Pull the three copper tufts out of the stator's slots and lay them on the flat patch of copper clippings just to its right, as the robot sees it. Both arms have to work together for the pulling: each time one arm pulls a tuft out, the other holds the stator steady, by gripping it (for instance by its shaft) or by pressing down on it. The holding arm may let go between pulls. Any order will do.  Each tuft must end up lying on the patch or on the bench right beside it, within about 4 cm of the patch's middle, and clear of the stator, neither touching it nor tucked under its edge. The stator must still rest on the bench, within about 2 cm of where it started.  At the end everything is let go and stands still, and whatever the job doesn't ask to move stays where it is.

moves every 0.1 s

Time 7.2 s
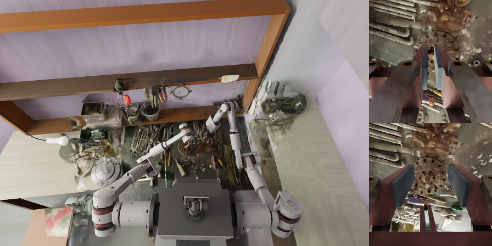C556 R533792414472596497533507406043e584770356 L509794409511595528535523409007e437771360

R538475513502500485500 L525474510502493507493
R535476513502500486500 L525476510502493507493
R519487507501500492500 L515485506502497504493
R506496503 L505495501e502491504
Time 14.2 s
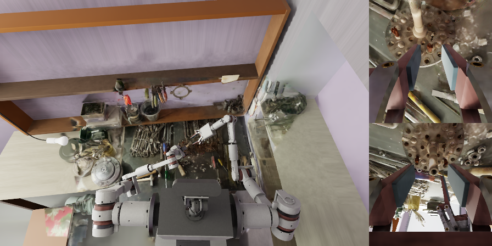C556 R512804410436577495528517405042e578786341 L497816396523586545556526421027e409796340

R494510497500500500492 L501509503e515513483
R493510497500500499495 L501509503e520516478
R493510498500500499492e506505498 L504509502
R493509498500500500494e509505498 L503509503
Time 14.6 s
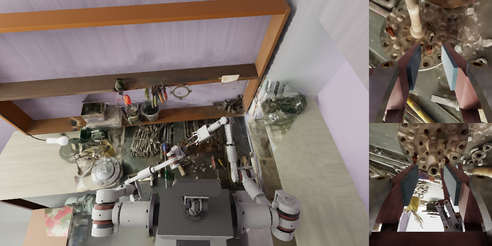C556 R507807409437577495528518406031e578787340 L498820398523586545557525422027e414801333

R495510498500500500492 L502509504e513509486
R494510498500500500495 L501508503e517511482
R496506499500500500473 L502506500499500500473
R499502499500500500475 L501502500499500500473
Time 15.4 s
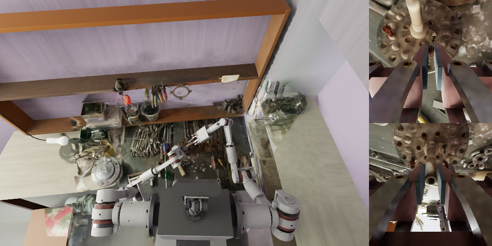C556 R507811409437577495528517405014e579789339 L497823400522587545557526422007e418803329

L503494499
L505489499
Re508501502 L504489499e515501497
Re510501502 L502489498e516502494
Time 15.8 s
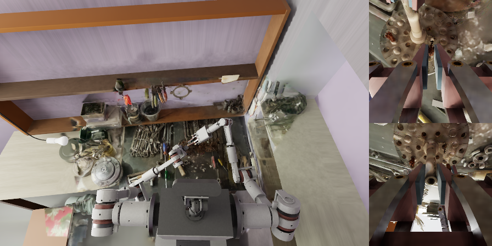C556 R506811409437577495528516405014e580789339 L499819399522587544556526421007e421803330

L502488497
L502490498
R500500500501500500531 L499490497
R500500500501500500531 L497489495
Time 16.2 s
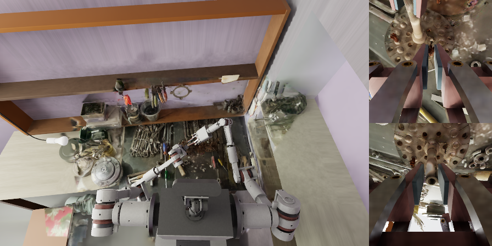C556 R506811409437577495528517405018e581789339 L499816398522587544557525422007e424803330

R510489503500500497526 L500485497500504503493e512495507
R520477507501500494508e513485520 L503480499500507507493e517488516
R528467515502500492500e515476528 L512473505500509509493
R536464521502500489500 L521467512501512511493
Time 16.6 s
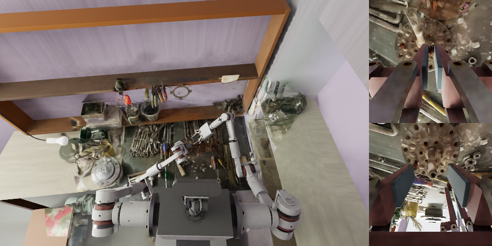C556 R515802411445583495530514406043e585782347 L502806398518589542544531415007e432795338

R536461524502501490500 L527465519501513512493
R536461525502500490500 L530465522501513512493
R533464524502500491500 L530466523501511510493
R531465523502501491500 L529468524501510510493e522447536
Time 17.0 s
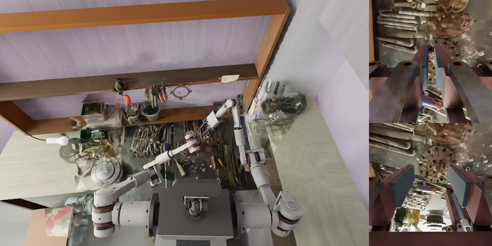C556 R530786421458591496532511406043e590767359 L515793406510591540520537409007e445778352

R517480513501500495500 L516481514500506506493e508467523
R504495504 L501494505
Re496502498
Re495502498
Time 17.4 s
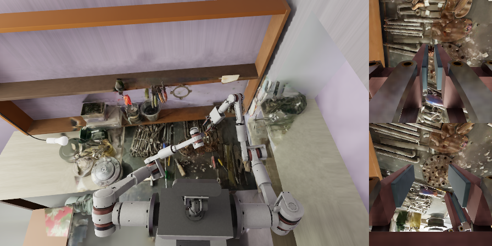C556 R535782424461592497532511406043e591761362 L518789408508591540516538409007e447771357

hold
hold
hold
hold
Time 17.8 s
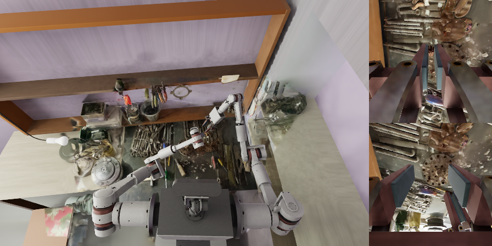C556 R534782424461592497532511406043e591761362 L518789408508591540516538409007e447771357

hold
hold
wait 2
L503511501e500505496
L511537503500499499493e499517488
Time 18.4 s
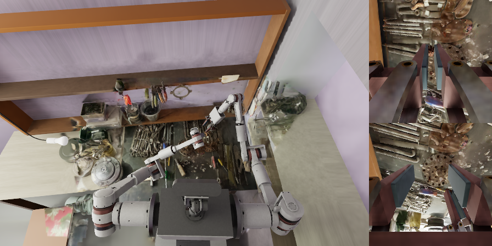C556 R534782424461592497532511406043e590762362 L519793409509591540517538409007e447773355

L517567501e498529478
L518581496e497534472
L515576492e498530473
L509552492e499520481
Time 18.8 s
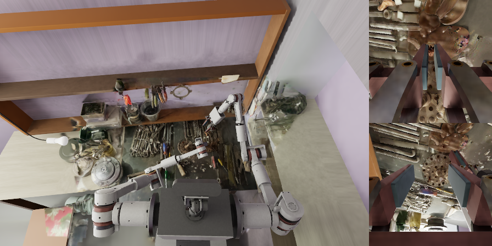C556 R534782424461592497532511406043e590762362 L526821408509591540517538409007e446784346

L502522494e499508492
L500504499
hold
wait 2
L500506499
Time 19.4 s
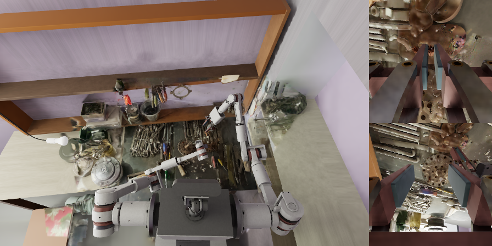C556 R534782424461592497532511406043e590762362 L527827407508592539517538409007e446786344

L500512499
L500514499
L500509500
L500503500500501500514e504505493
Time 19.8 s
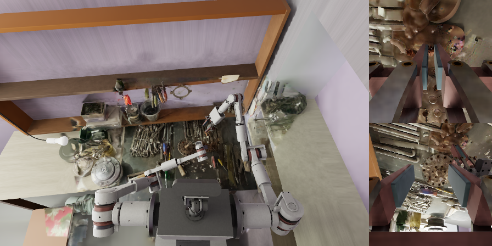C556 R534782424461592497532511406043e590762362 L527830407509591540517538409007e445788343

L500500500500501500512e504504493
L501500499500500500510
hold
hold
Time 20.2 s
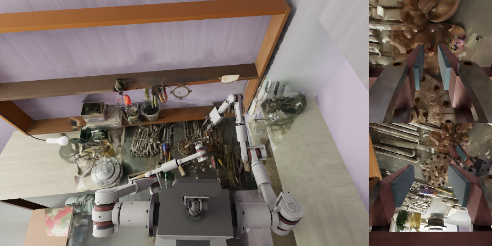C556 R534782424461592497532511406043e590762362 L527831407509591540516538409018e446788342

hold
L498482497499501500500
L496464495498502499500
L490453497493507496510
L483447499489512494510
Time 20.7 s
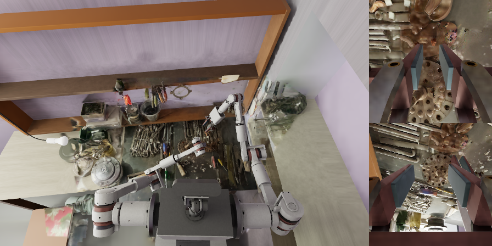C556 R534782424461592497532511406043e590762362 L525819404512594533511532406021e446786345

L475447507489513493507
L470451511489513494500e471469536
L463454514489512494500e463465539
L459457517489512494500
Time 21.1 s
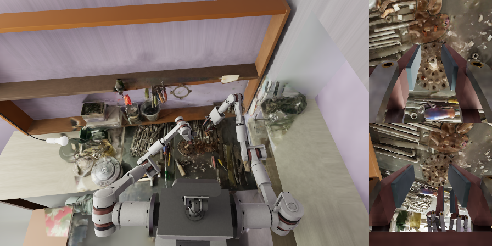C556 R534782424461592497532511406043e590762362 L513798407526596511493514401027e436774359

L462465517489511495500
L466472517491510495500
L481483511495505497500e480480514
L495495505e488491507
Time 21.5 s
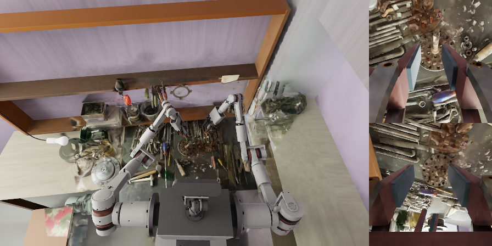C556 R534782424461592497532511406043e590762362 L500785413533594494479501402027e427763367

hold
hold
hold
L494528505499501499500e491513494
L480581512497503499500e476534482
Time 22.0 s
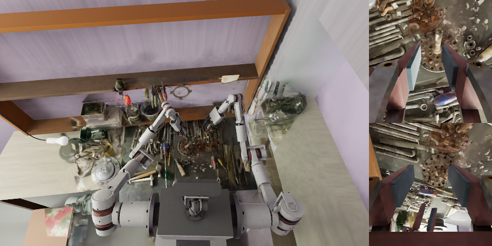C556 R534782424461592497532511406043e590762362 L500789415534594494478502402027e425764367

L474592509496503500500e474536479
L484550502e486519488
L496510499
hold
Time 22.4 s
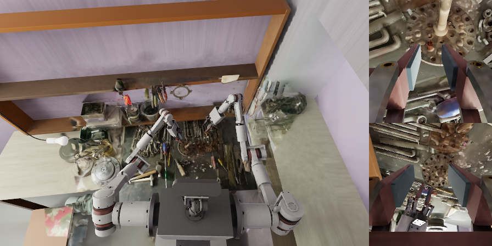C556 R534782424461592497532511406043e590762362 L492814417533594490476498403027e418773362

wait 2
R492507496500500502500e496509495
R473525485500499508500e488529481
R456542473498498514500e479548464
R452546466497499517500e474552454
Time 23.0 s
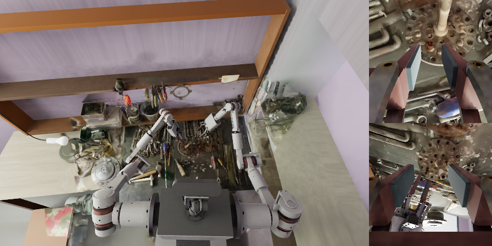C556 R521794417448585496531515406043e585774353 L492814417533594490476498403027e418773362

R458539468497501517500e476547453
R474526477497502511500e484530466
R491511489498501504500e494512486
R498501498
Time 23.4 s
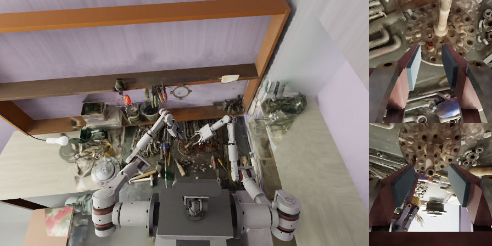C556 R512804409437577494528516405043e578786341 L492814417533594490476498403027e418773362

hold
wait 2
R497504499500500500495 L501505499
R494508499501500500495 L502509499
R494509499501500500492 L502511498501500500500
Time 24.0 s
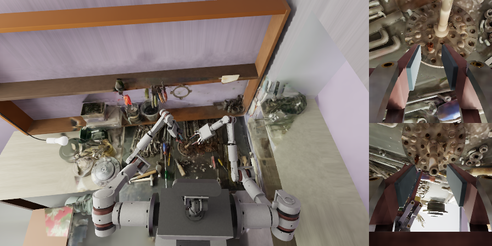C556 R510805410437577496528518406039e578787340 L493815417533594490476498403027e418774361

R494509499500500500495 L502511498
R493510498500500500492e507504499 L503511498
R493510498500500500494e509504500 L503511499
R495510498500500499492 L503510499
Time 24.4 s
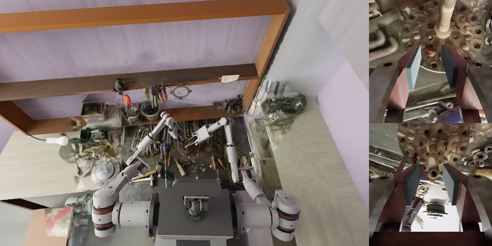C556 R507808409436577496528518406030e579788339 L494819417533594491476499403027e418776360

R494509499500500499495 L503510498
R496505499500500500473 L502506499501500500473
R499501500500500500475 L500502500500500500473e495500500
R500500500500500500487 L500501499500500500484e496498501
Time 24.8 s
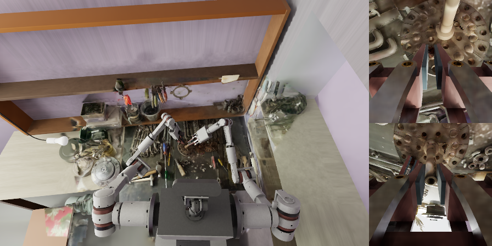C556 R506811409437578496528517406014e579789338 L495822417533594492476500403007e418777359

R500500500500500500487 L500500499500500500493
R500500501500500500487 L499501500500500500493
L500501500500500500493
L502495499
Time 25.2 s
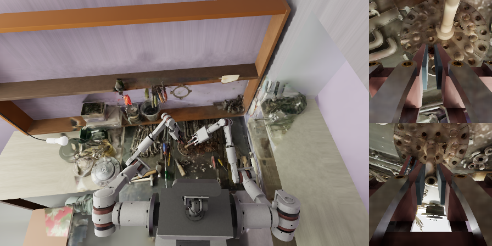C556 R506811409437578496529518406014e579789339 L495822417533594492476500403007e418777359

L503490499
Re508500503 L502487499
Re509500503 L501486500
R502501501 L501488501
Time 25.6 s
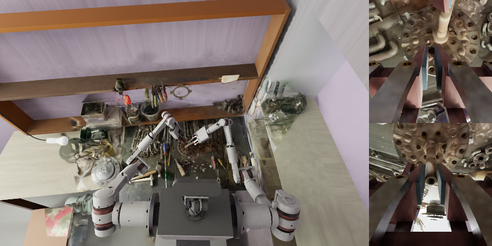C556 R506811409437577496528517405014e581789339 L496817416533594491476499403007e418775361

R500501500500500500531 L499489501
R500500500500500500531 L497488502
R510490504500500498526 L499484502502496501493
R520481507501500496508e513488517 L502481501505492503493e497496503
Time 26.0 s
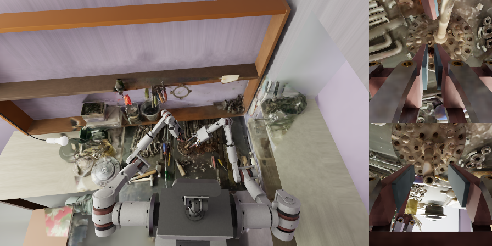C556 R507810408438578494529516406043e581788340 L495812416532594493479500402007e419774362

R529474514501500494536e517481524 L511476499507490504493e504495504
R537471520501500491535 L518472497508489505493
R537469524501500492524 L526471495509489505493
R537469524501500492507 L531470494509489505493
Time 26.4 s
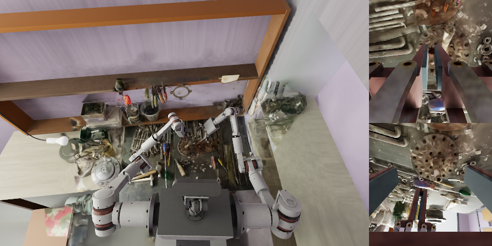C556 R523797416448585495531514406077e589777352 L503799414524596511498512401007e426770363

R537470525502501492500 L534470493508488505493
R537471525502501492500 L535469492508488505493e530475510
R536473524501500492500 L536470492508490504493e530472510
R532475523501500493500 L533472493508491505493
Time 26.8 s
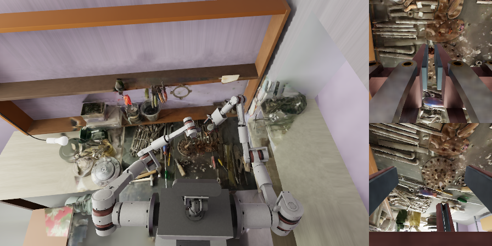C556 R537787425457590496532512406078e594764361 L516788411516596524513523403007e438762366

R518486513501501496500e500483509 L520485495505495503493
R504496503e495497501 L507496499
hold
hold
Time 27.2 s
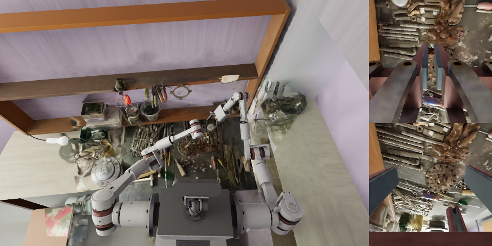C556 R542782429461592498532512406078e595760364 L521784410512595529517527405007e444760365

hold
L504512502501499500493e501507496
L513545507502497500493e504524486
L520579508504497502493e507541474
L523595502506499503493e509547466
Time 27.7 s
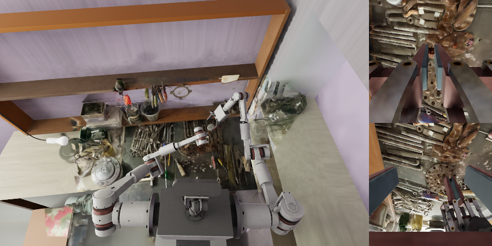C556 R542782429461592498532512406078e595760364 L527807413510593535520533408007e446769359

L522588492506502503493e508543465
L514557489504502503493e506527475
L506524494e503511489
L502504498
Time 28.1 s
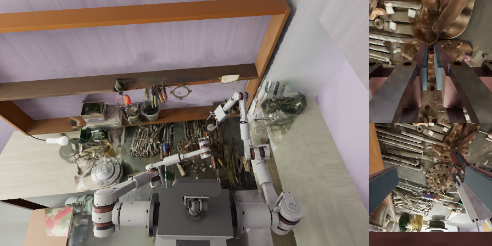C556 R543782429461592498532512406078e595760364 L532828411507591540516538409007e448780350

hold
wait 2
L500506500
L500512500
L500515500
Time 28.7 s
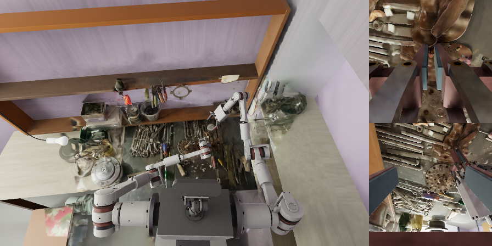C556 R543782429461592498532512406078e595760364 L533829411508591540517538409007e448781349

L499509500e505511487
L499502499500500500514e506509488
L501501498499500499512
L500501500499500500510
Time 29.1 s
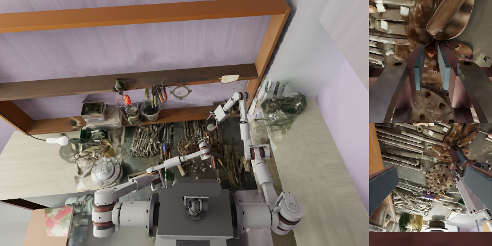C556 R543782429461592498532512406078e595760364 L532832411508591540517538409017e449783346

L500500501
hold
hold
L499484497
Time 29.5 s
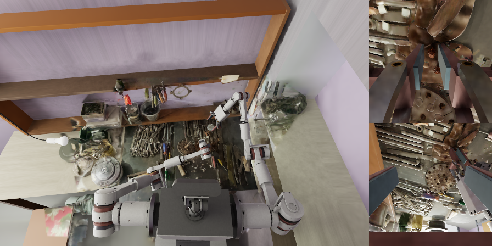C556 R543782429461592498532512406078e595760364 L532831410507592539517538409018e449783346

L499468494
L500456492501501499517
L500450491501501499517
L500448490500500500526e513485507
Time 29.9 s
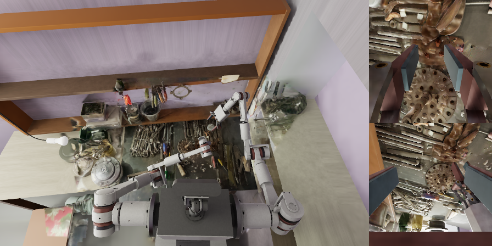C556 R543782429461592498532512406078e595760364 L531815407508591540517538409033e451779349

L500449490500500500517
L501454491500500499525
L501462494500500499517
L500479497501500500511
